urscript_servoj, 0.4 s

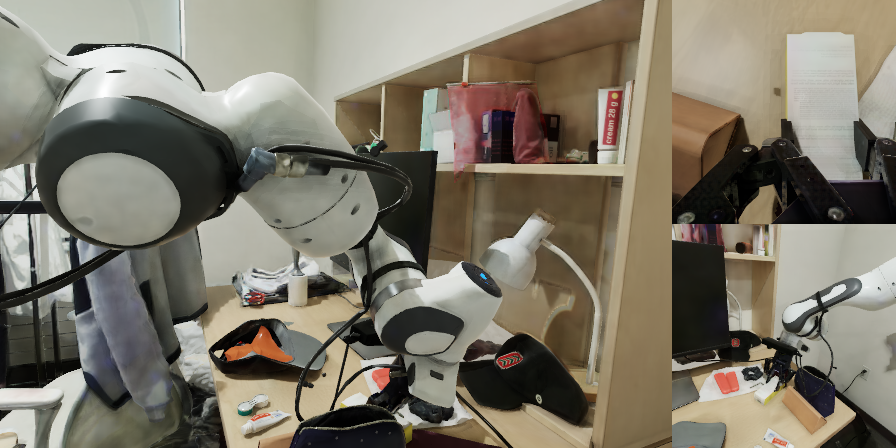R joints -34 60 33 -85 0 128 69, 673 15 29, -8 49 -87, 99 16 0, 45. Camera 234 -495 472, 54 83 -14, 84 -55 2
servoj([-0.5857, 1.0517, 0.5831, -1.4751, -0.0023, 2.2398, 1.2074])
rq_move(123)

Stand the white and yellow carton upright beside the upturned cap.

servoj([-0.6403, 0.9355, 0.6584, -1.5396, 0.0207, 2.1633, 1.2170])
rq_move(150)
